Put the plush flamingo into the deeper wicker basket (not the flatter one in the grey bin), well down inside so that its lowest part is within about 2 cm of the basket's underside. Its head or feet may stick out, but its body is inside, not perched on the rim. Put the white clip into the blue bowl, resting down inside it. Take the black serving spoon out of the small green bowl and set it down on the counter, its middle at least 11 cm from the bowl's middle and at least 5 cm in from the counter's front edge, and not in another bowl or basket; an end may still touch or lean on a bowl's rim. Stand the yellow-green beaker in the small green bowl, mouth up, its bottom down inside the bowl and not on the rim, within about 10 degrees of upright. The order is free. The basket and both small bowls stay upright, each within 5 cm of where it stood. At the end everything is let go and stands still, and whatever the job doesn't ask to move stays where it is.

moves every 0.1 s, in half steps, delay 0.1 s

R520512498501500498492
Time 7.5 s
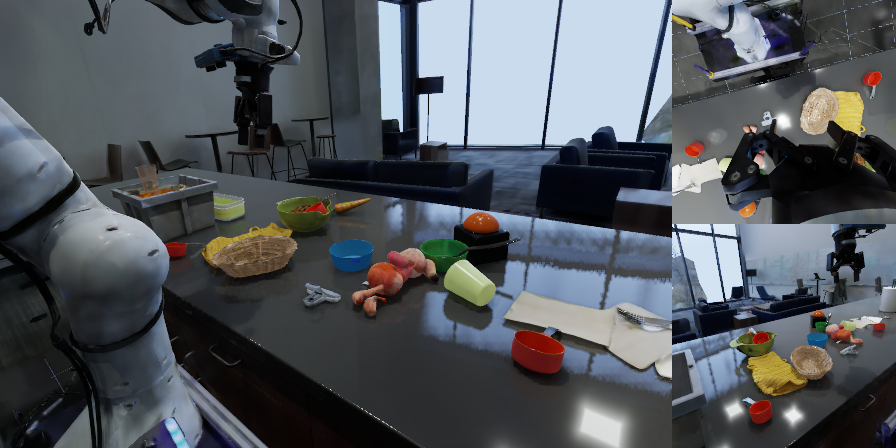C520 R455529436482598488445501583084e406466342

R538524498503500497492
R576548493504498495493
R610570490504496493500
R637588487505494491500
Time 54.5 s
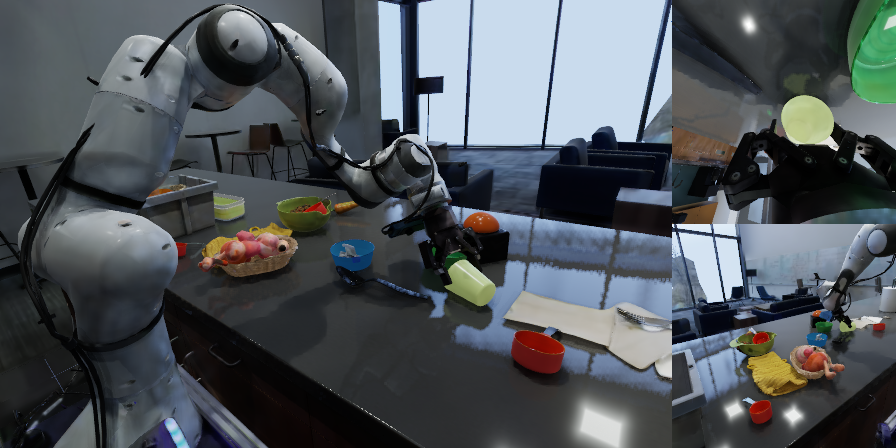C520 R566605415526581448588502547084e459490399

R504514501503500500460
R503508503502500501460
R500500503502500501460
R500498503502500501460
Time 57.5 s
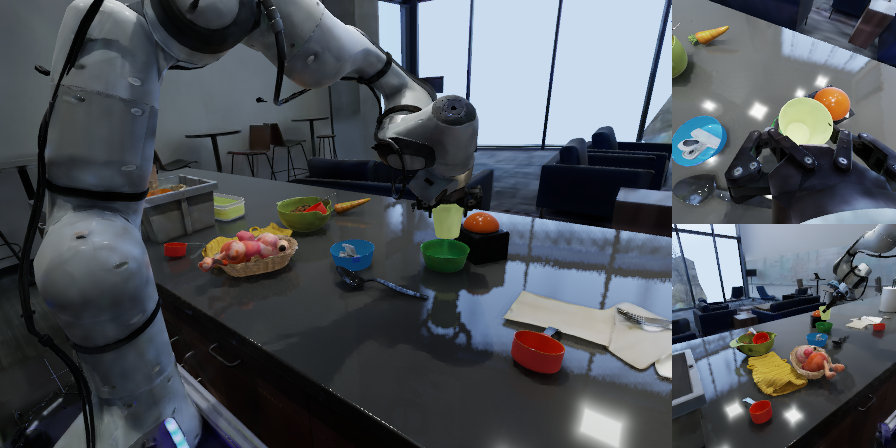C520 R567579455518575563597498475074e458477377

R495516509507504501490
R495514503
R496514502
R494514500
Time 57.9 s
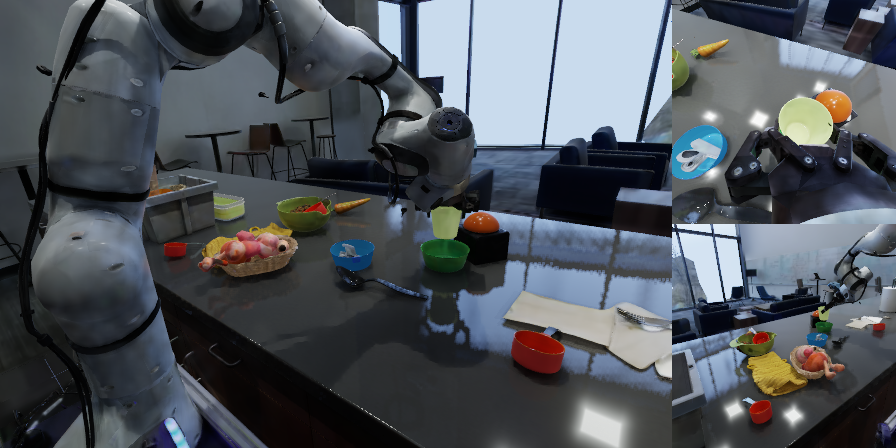C520 R566580457521570569596501470074e459477377

R494514500
R496512499
R497510500
R499506502
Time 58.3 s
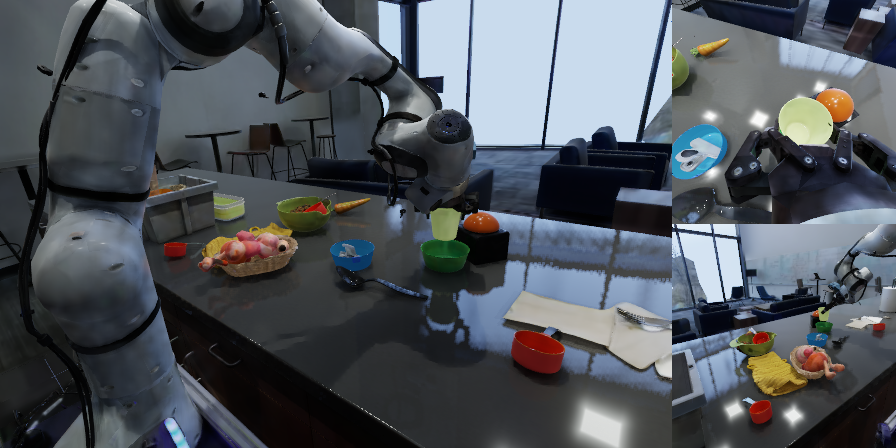C520 R566581456521570568596501471074e459477377

hold
hold
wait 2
R505516504
R509534505
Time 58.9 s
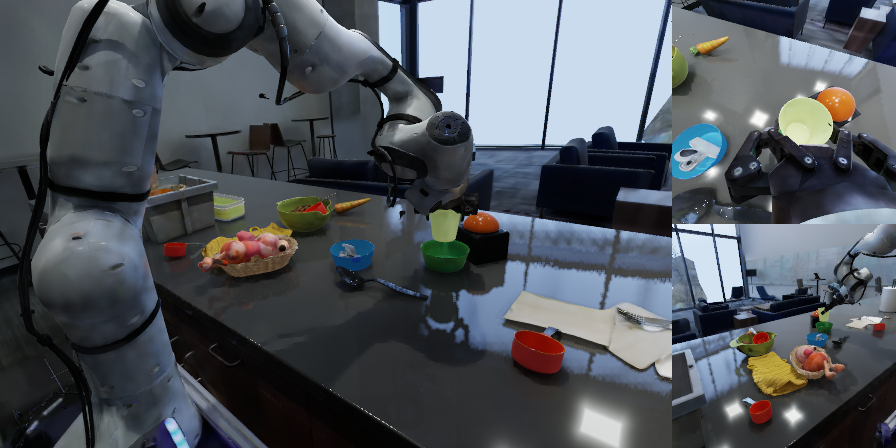C520 R566582457521570568596501471074e459478378

R510552503501500498490
R510564503
R510562503
R512556505
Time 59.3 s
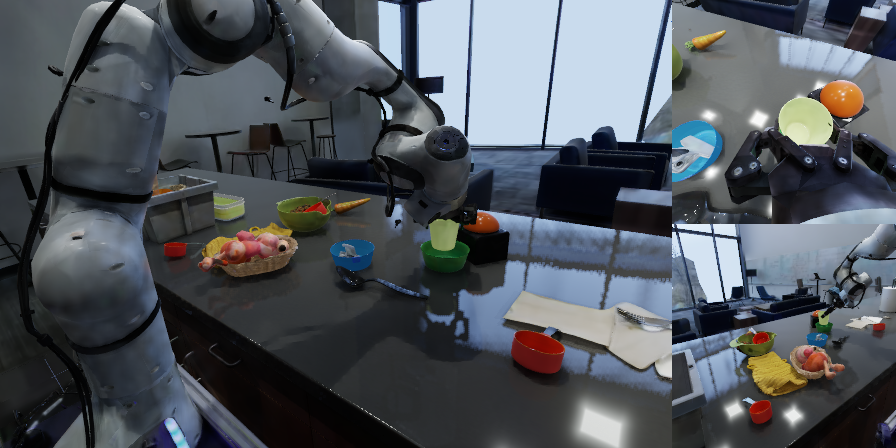C520 R565588456521570568596500471074e461479379

R515542504
R516532506
R516524506
R515520504
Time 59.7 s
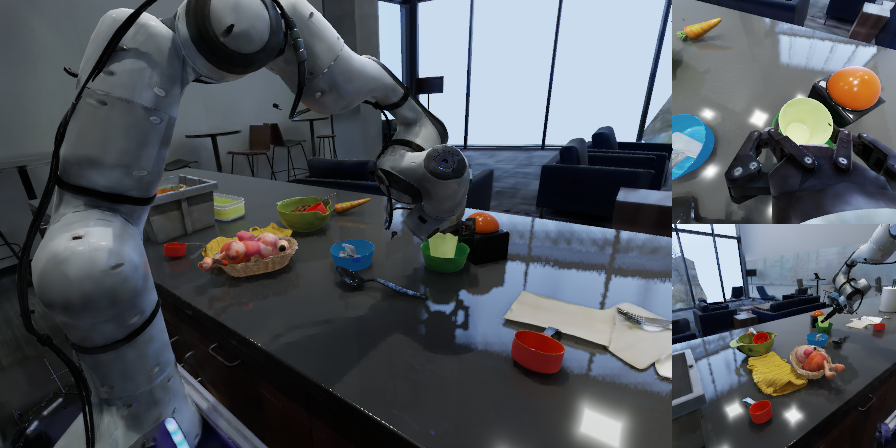C520 R565596456521570568596500471074e465482381

R513512503
R510506501
R510500498
R508498496
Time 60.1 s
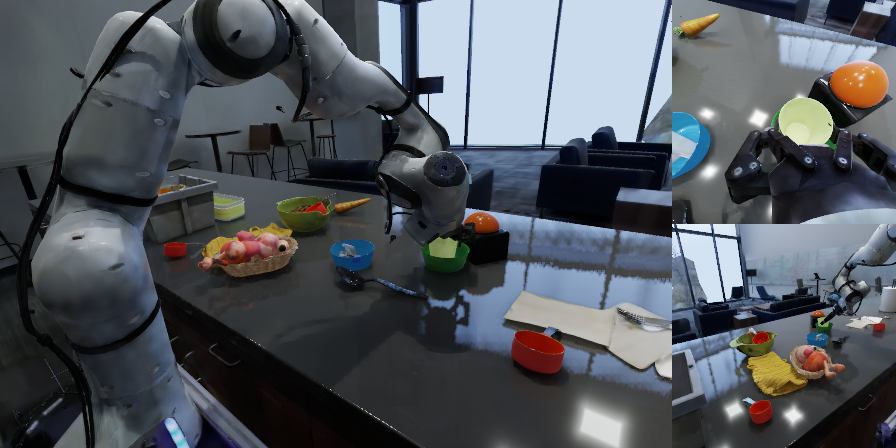C520 R565599457521570568596500471074e466484382

R507498498
R507498498
R506498500
R506498500
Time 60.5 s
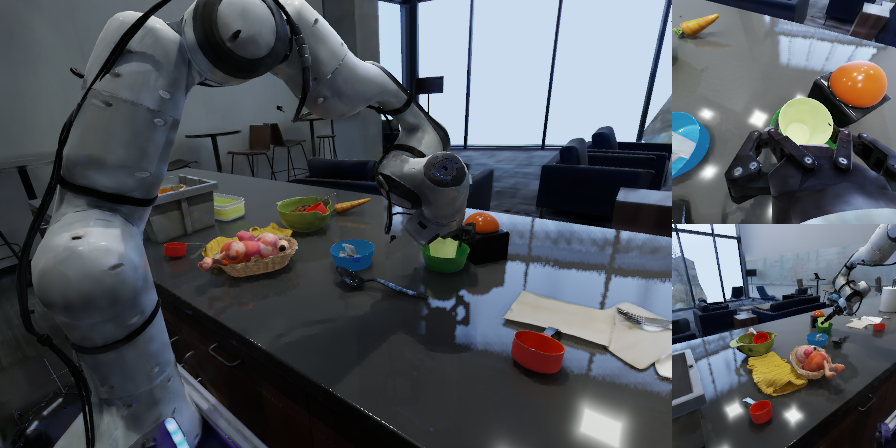C520 R565599457521570568596500471074e466484382

R507498498
R506498500
R504498501
R503500503
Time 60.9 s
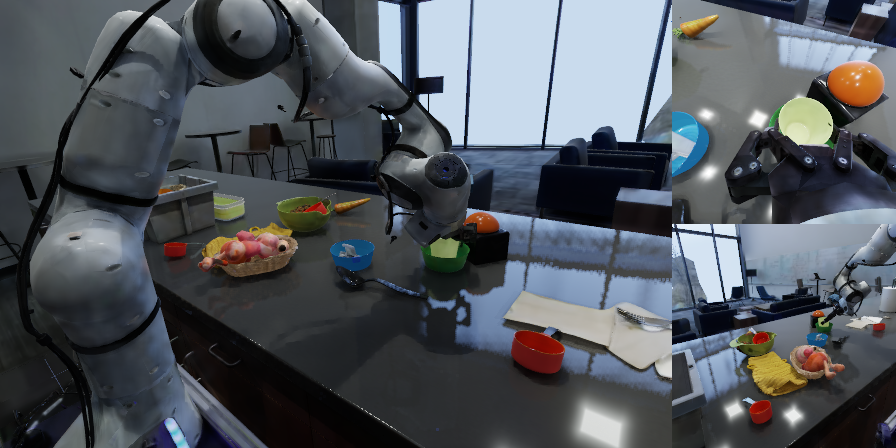C520 R566599456521570569596500470074e466484381

hold
hold
hold
hold
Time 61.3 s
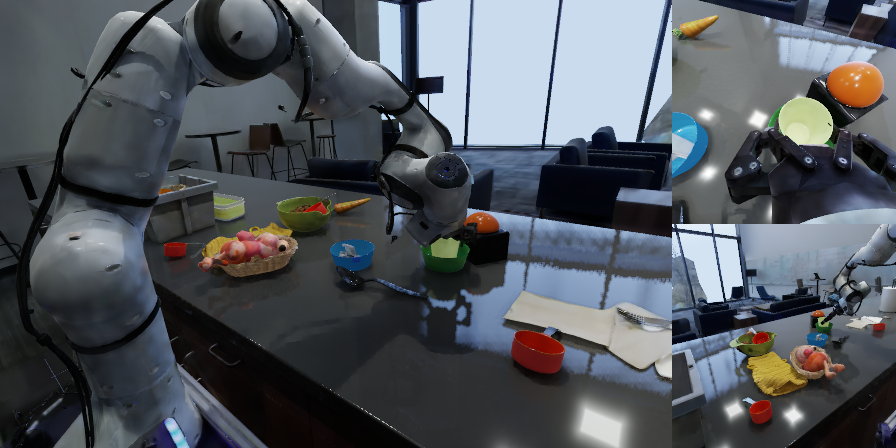C520 R566599456521570569596500470074e467484381

hold
R499498502500500500514
R497498500500500500511
R497498500500500500511
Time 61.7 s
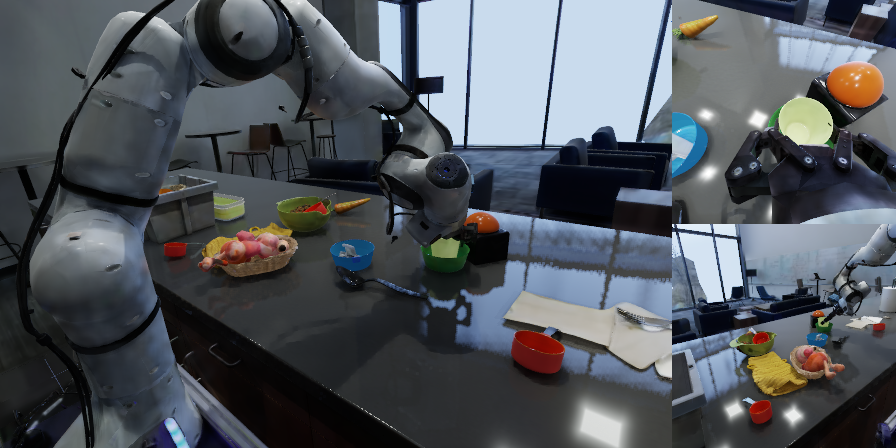C520 R566599456521570569596500470076e467484381

R498498499500500500507
R489496491
R483494483
R479488469
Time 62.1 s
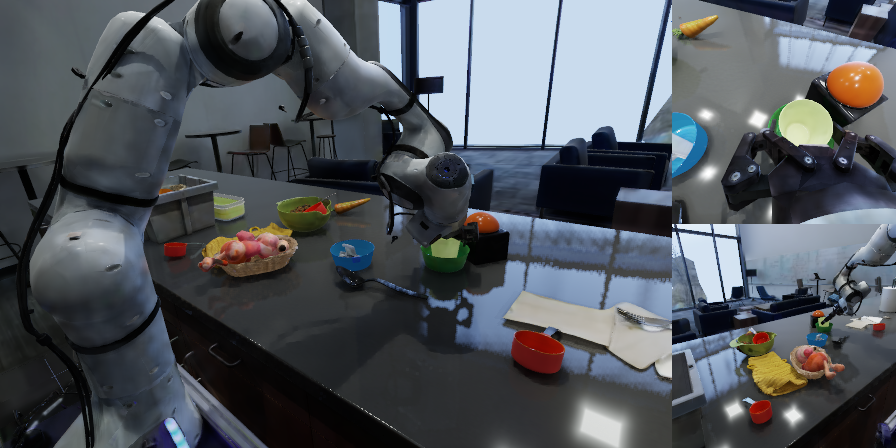C520 R566599456521569569596500471085e467484381

R474482457
R470470449
R467460443
R467434443
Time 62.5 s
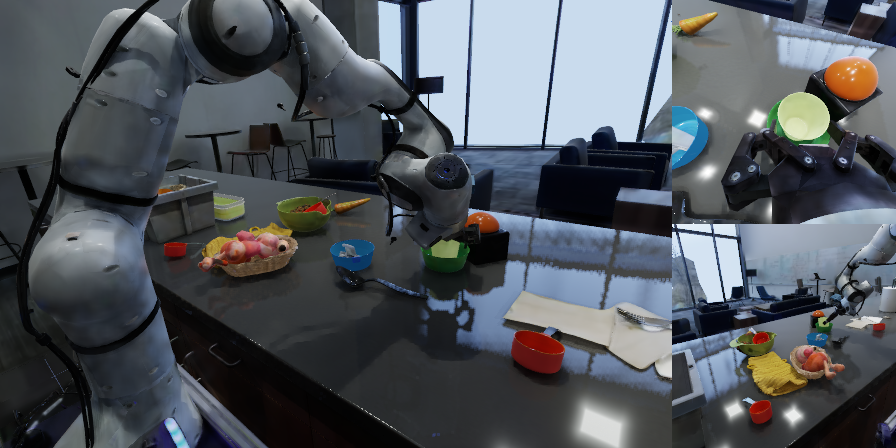C520 R566599452522570568595499470085e465482379

R465414445
R465388445
R463372445
R460386451500498506500
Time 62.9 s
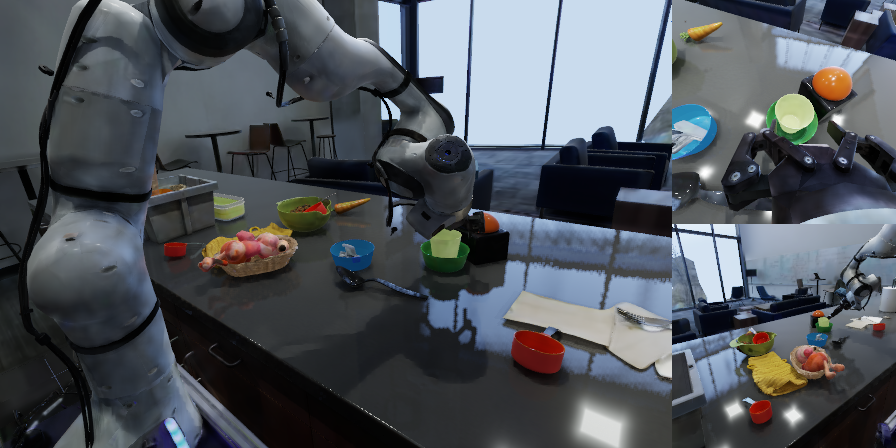C520 R566587446524569569595497470085e459477375

R459408458499498507500
R460448469499498507500
R464480478498498509500
R469498484498500509500
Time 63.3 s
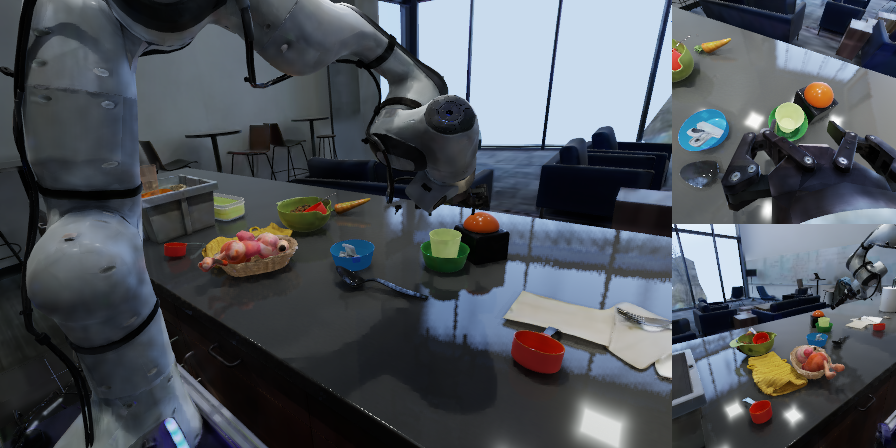C520 R564573442525568569595496471085e452472370

R473506485497500510500
R476504488498500509500
R478500489498500509500
R482496490499500507500
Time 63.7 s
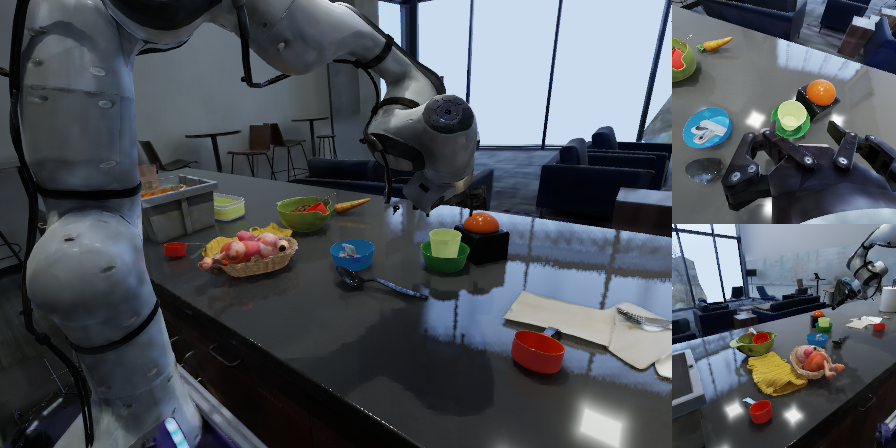C520 R563574441523569569596497471085e451471369

R487494494
R493494496
R496496499
hold
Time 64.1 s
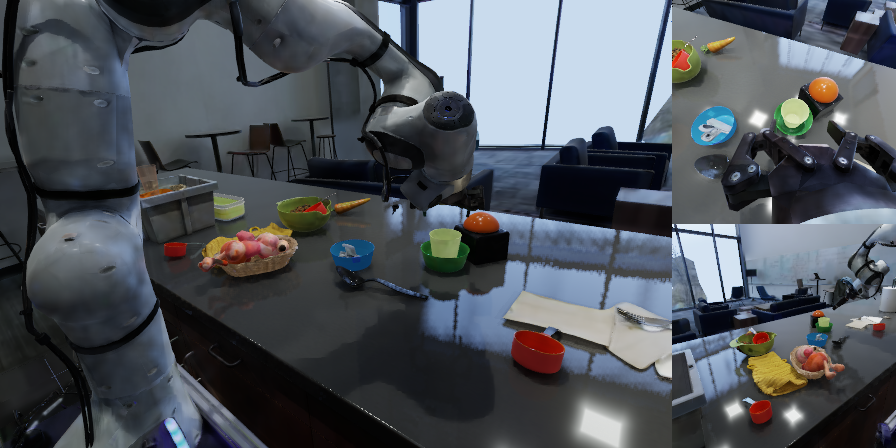C520 R561573440521569569596500470085e449470368

hold
R502502501
R503502503
R503502503
R503502503
R503502503
R503502503
R503502503
R504502501
R504502501
R504502501
R504502501
R504502501
R504502501
R504502501
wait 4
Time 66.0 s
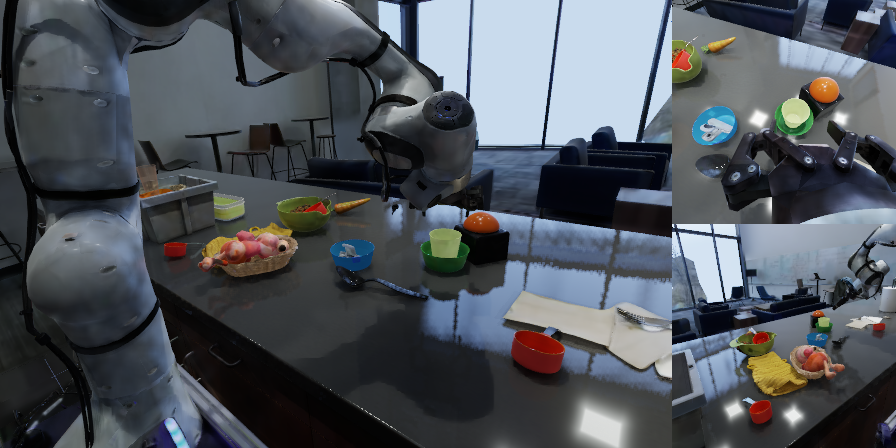C520 R561573440521570569596500471085e449470368

hold
hold
hold
hold
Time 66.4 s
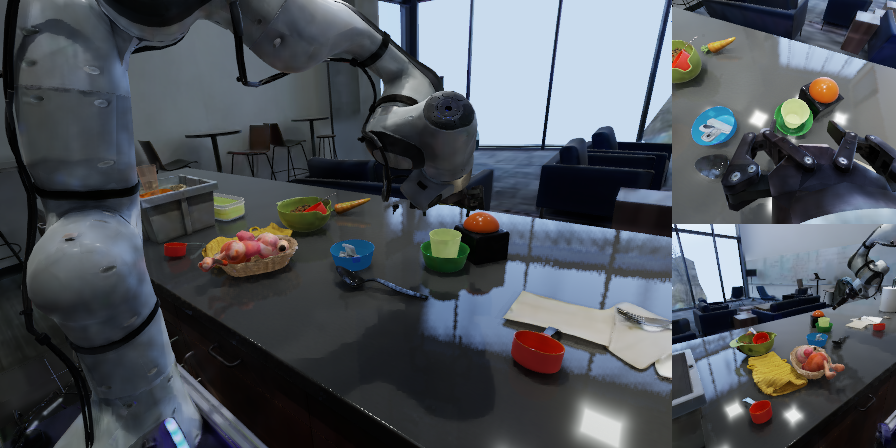C520 R561573440521570569596500471085e449470368

hold
hold
hold
hold
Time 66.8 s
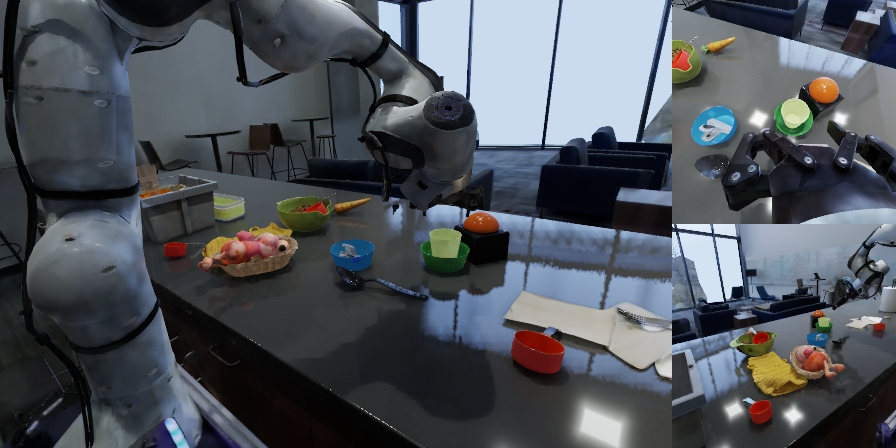C520 R561573440521570569596500471085e449470368

done
